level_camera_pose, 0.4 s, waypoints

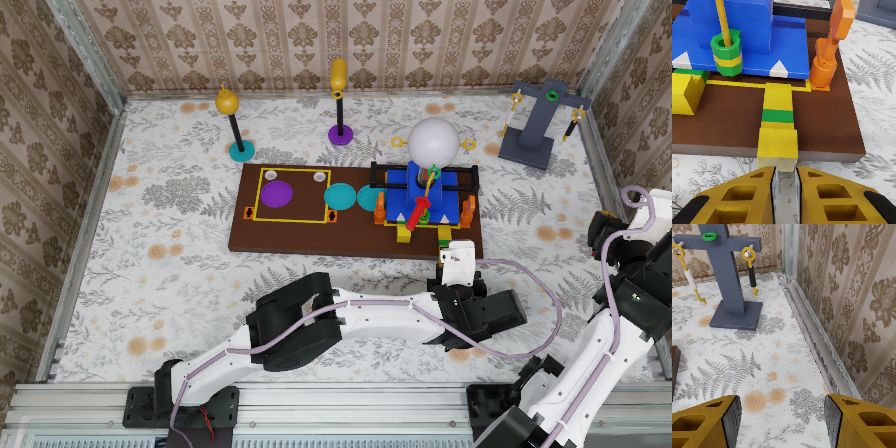R 442 727 414, 24 42 87, 96 0 -26, 43. L 196 887 414, 9 48 87, 99 -13 -3, 9. Camera 959, -2 87 50, 100 3 0
R610682354524542587596500474043 L549722353509548587599487497009

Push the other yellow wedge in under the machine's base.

L548728350505550586600500494008
